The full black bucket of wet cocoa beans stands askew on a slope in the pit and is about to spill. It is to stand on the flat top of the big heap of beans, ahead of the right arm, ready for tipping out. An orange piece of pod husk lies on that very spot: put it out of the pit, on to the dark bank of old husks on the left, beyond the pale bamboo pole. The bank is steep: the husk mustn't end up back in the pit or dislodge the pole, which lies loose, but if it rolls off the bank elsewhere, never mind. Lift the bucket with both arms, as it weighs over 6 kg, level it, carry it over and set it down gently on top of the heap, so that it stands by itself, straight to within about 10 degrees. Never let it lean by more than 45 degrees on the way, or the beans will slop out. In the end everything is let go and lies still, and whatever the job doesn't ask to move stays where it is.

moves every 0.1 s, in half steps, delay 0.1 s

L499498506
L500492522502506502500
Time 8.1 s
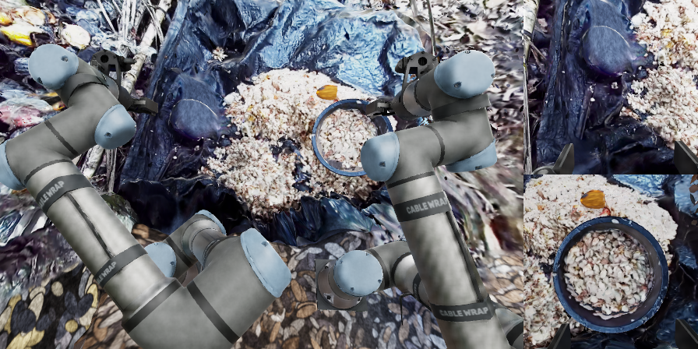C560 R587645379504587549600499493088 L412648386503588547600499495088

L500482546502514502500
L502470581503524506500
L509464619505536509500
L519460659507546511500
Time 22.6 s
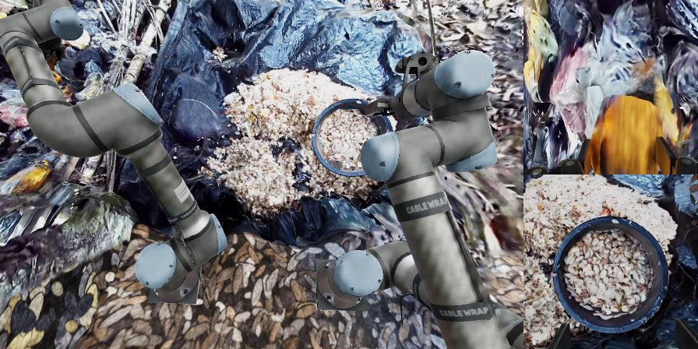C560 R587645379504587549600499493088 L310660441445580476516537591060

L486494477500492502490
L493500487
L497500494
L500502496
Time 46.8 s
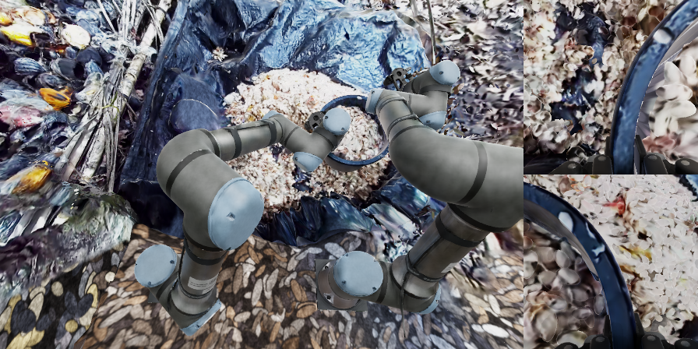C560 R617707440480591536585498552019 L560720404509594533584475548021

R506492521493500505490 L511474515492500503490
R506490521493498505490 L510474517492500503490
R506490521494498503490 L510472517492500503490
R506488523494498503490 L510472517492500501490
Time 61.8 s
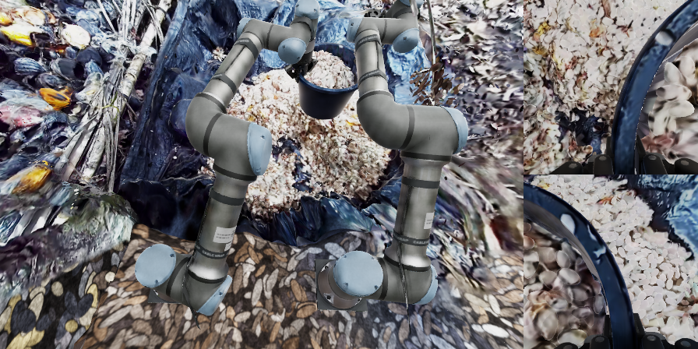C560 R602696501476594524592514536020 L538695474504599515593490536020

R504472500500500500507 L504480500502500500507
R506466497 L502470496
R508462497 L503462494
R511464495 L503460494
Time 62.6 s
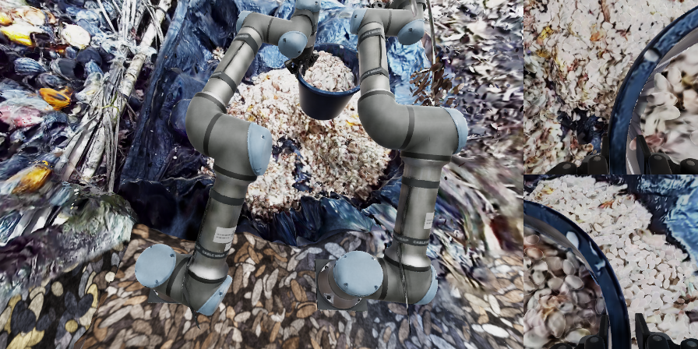C560 R603688501475594524592515536026 L538689474504599516593490536027

R511458495 L499454494
R509458491 L499456490
R505458488 L499456488
R503460486 L501458486
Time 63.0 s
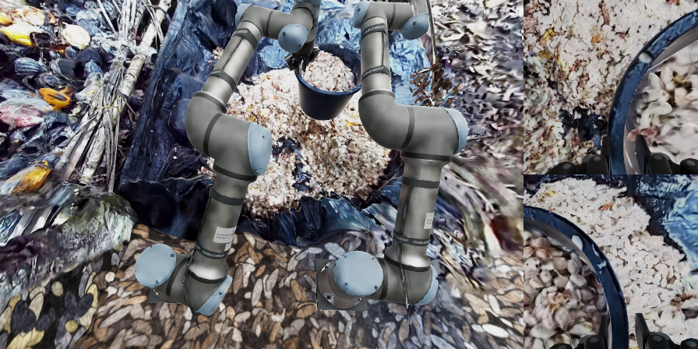C560 R604683500476594524592515536026 L538684473504599516593490536027

R502458482500500500540 L502456480500502500540
R502454478502500500540 L502454476500502500540
R502450474502500500540 L503452472500500500540
R501450470502500500540 L501452470500500500540
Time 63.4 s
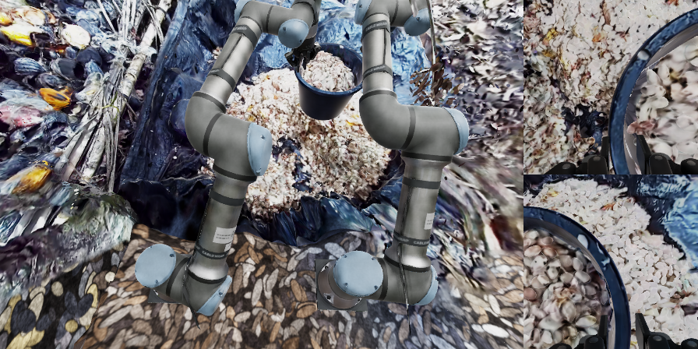C560 R604679499476594524592515536034 L537679472504599516593490536035

R502462474500500500540 L500460476500500500540
R502470482500500502534 L502470482500500500530
R501480488500500502522 L501480488500500500521
R501486492500500500521 L501486492500500498520
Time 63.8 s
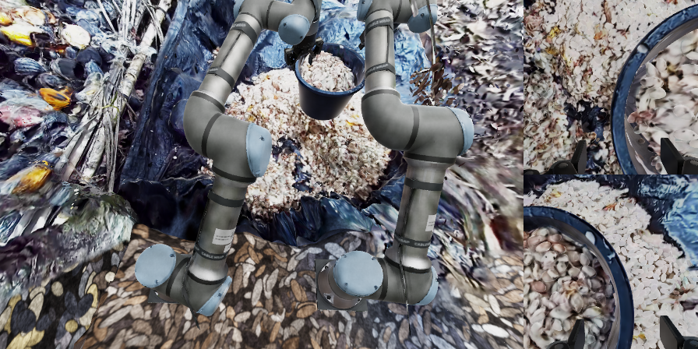C560 R604675496475594524592515536073 L537675469504599515593491536075

R500488496502500500508 L501490494500500498506
R502488496 L502490496
R502492498 L502494498
R502496498
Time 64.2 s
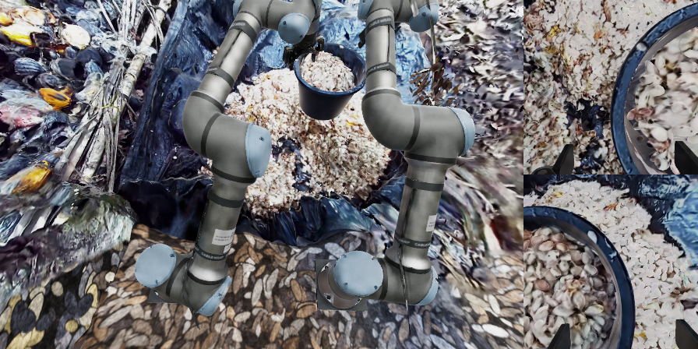C560 R604674495475594525592515536088 L538674468505599515593490536088

hold
hold
hold
hold
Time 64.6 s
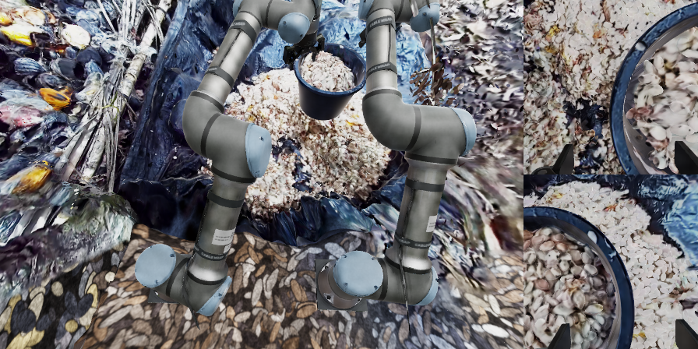C560 R605673495475594525592515537088 L538674468505599516593490536088

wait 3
L498504500
L498504500
L498504500
hold
hold
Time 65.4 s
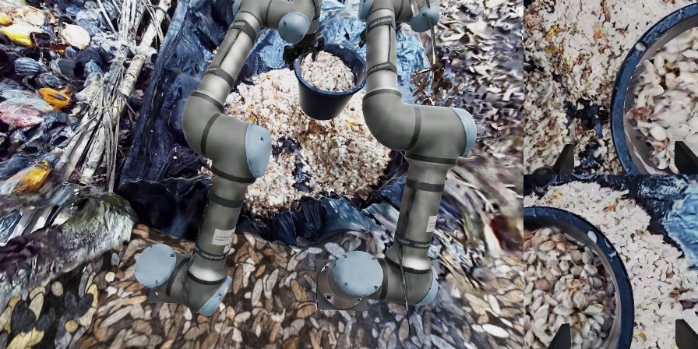C560 R605673495475594525592515537088 L538674468505599515593490536088

hold
hold
L500496500
L500496500
hold
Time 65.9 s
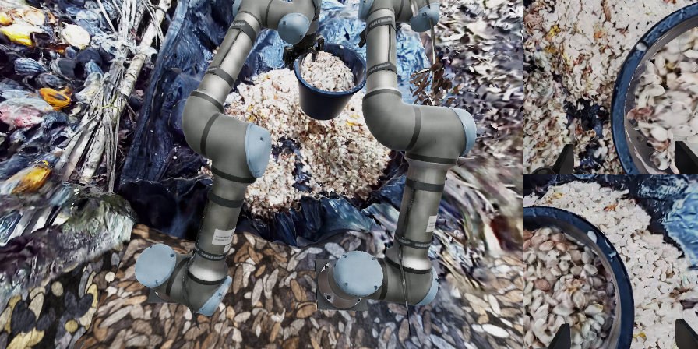C560 R605673495475594525592515537088 L538674468505599515593490536088

hold
hold
hold
hold
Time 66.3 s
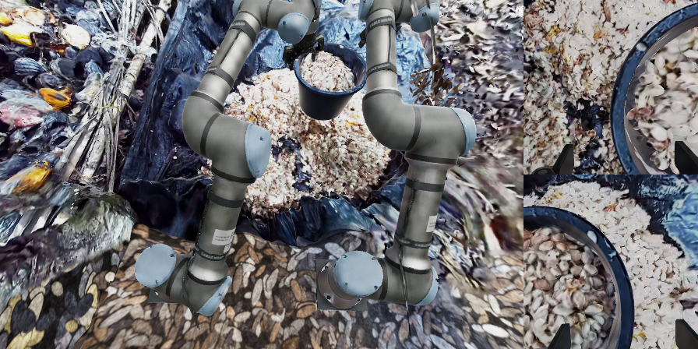C560 R605673495475594525592515537088 L538674468505599515593490536088

done
